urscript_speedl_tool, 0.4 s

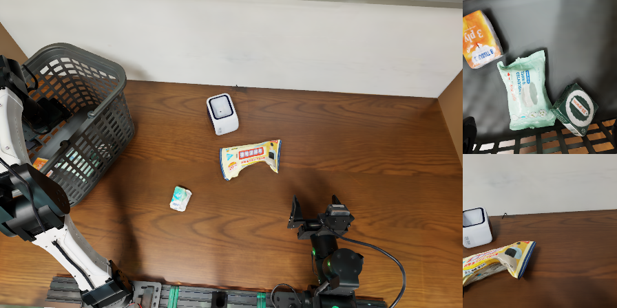R 215 662 227, -4 8 100, 100 8 4, 98. L -484 638 413, -16 96 21, 62 -7 78, 86. Camera 847, 1 88 48, 100 -1 0

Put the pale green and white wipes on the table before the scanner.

speedl(in_tool([0.000, 0.000, 0.000, 0.00, 0.00, 0.00]), a=5) # right
rq_move(0) # right
speedl(in_tool([-0.009, -0.007, 0.034, 0.06, -0.04, -0.07]), a=5) # left
rq_move(31) # left
